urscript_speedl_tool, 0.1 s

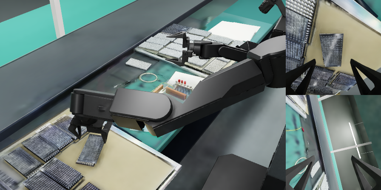R 114 666 1209, -100 0 10, 3 -96 28, 99. L -181 788 773, 1 100 -2, 98 -1 -22, 93. Camera 892, 0 61 79, 100 0 0

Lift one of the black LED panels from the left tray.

speedl(in_tool([0.003, -0.002, 0.003, 0.00, 0.00, 0.00]), a=5) # right
rq_move(1) # right
speedl(in_tool([0.003, -0.002, -0.002, 0.00, -0.03, 0.02]), a=5) # left
rq_move(18) # left
